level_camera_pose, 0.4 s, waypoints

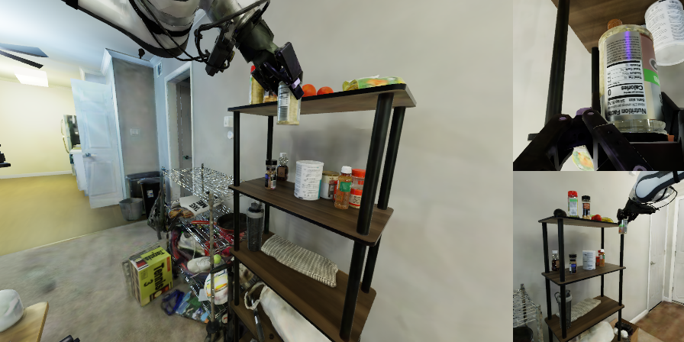R 80 -88 433, 66 69 29, -40 0 92, 55. Camera 247, 1 22 98, 100 -2 0
R520478358566569529460500592055

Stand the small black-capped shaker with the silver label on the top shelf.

R527451361563569536451500587015
